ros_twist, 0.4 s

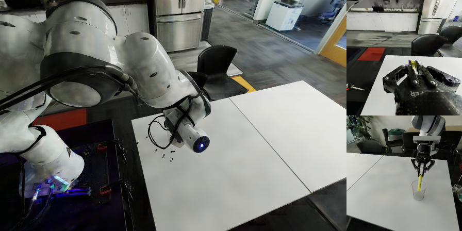R 510 133 192, 0 88 -47, 100 0 -1, 18. Camera 295 -441 849, 25 64 -72, 94 -35 1

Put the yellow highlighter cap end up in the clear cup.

twist: {linear: {x: 0.000, y: -0.001, z: -0.068}, angular: {x: -0.01, y: 0.00, z: -0.01}}
gripper: {position: 0.000}
